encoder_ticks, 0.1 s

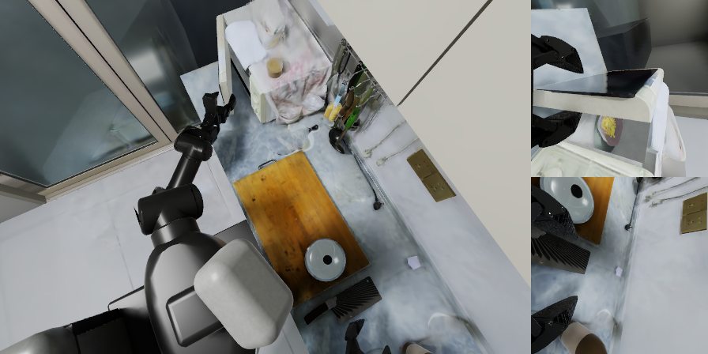R joints 22 -10 -28 -155 5 70 48, 375 -326 201, 79 21 -58, 26 -96 1, 92. L joints 16 11 49 -106 28 27 14, 311 737 131, 56 76 -31, 81 -59 1, 60. Camera 160 25 1118, 13 27 -95, 90 -45 0
2302,1932,1728,286,2110,2849,2590,92,2228,2168,2608,839,2369,2353,2208,60

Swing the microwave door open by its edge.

2361,1938,1794,258,2109,2812,2552,84,2309,2180,2651,841,2431,2322,2196,59
